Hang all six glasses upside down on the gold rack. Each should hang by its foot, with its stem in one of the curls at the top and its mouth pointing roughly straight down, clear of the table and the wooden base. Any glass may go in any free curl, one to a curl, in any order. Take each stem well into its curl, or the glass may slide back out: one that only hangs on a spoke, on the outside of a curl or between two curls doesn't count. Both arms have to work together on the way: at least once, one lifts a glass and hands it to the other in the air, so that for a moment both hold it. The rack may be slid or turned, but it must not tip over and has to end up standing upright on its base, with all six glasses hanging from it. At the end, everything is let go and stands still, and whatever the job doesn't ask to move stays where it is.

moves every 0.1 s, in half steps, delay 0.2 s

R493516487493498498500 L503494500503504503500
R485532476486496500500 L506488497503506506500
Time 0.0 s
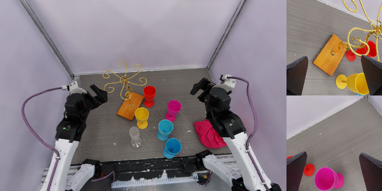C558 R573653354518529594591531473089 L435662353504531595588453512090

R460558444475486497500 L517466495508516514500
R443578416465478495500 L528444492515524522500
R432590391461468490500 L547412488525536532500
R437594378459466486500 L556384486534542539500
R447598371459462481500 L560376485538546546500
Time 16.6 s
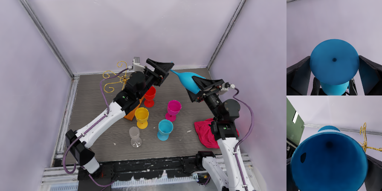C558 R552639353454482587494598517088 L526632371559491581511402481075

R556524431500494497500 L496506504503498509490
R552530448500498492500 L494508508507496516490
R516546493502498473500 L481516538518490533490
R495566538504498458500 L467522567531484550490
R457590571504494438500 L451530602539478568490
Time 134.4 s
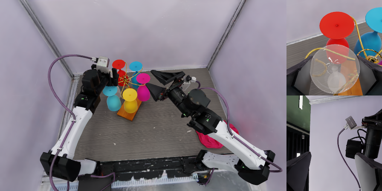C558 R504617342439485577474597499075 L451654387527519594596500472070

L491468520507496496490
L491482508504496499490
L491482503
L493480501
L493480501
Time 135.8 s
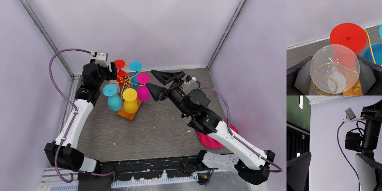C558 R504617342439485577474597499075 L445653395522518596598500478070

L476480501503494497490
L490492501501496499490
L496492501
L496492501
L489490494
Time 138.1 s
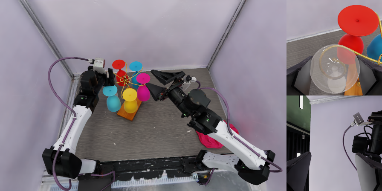C558 R504617342439485577474597499075 L443660390521519596598500479070

L499494493
L497494491
L496494493
L497494491
L499494493
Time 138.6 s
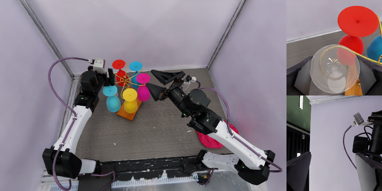C558 R504617342439485577474597499075 L443660390521518596598500479070

L499494496
L500496497
hold
hold
hold
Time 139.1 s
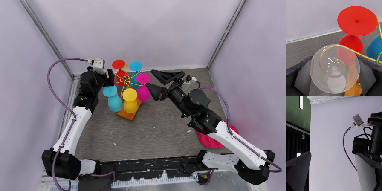C558 R504617342439485577474597499075 L442659389521517596598500479070

hold
L500500500500500500514
L500500500500500500514
L500500500500500500513
hold
hold
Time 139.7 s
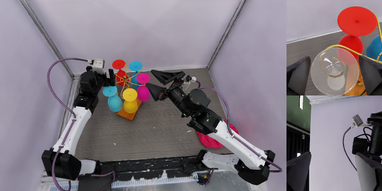C558 R504617342439485577474597499075 L442658389521517596598500479083

L500504503
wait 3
L500502500494500500500
L500500497492500500500
L503472497492500500500
L504440499
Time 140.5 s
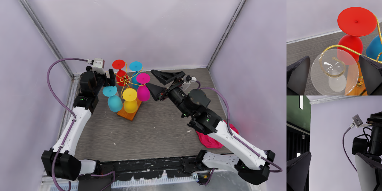C558 R504617342439485577474597499075 L442659389521518596598500479083

L509408489507506496500
L512404475514512492500
L515426425524522488500
L519428380537532484500
L513438342547534483500
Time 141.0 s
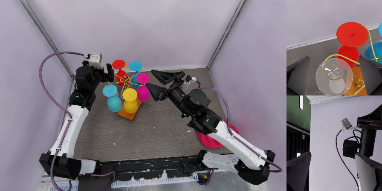C558 R504617342439485577474597499075 L443646387524513596597499476083

L509444332554532484500
L508468371544524488500
L505498410530516494500
L504508463513510496500
L502514496503506497500
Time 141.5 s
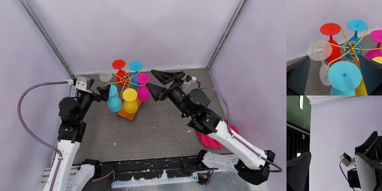C558 R504617342439485577474597499075 L444637355538483591592501461083

L501512513
L501514513
L500514511
L498516510
L498514510
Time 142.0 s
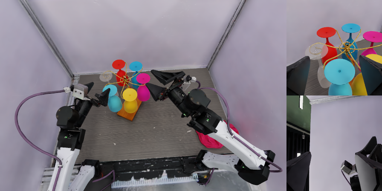C558 R504617342439485577474597499075 L444638354540481589591502459083

L498508504
L500504503
hold
hold
hold
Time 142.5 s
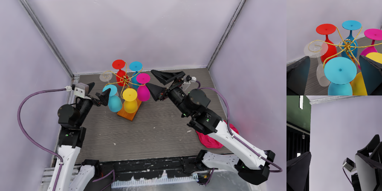C558 R504617342439485577474597499075 L444640356541483590591500459083

hold
hold
hold
hold
hold
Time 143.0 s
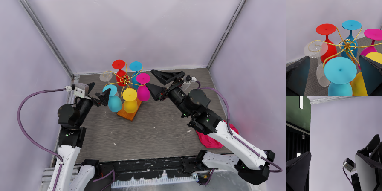C558 R504617342439485577474597499075 L444640356541483590591500459083

hold
hold
hold
hold
hold
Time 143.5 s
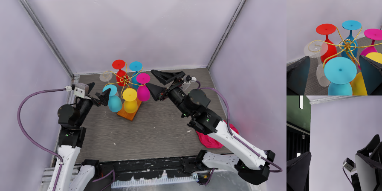C558 R504617342439485577474597499075 L444640356541483590591500459083

done
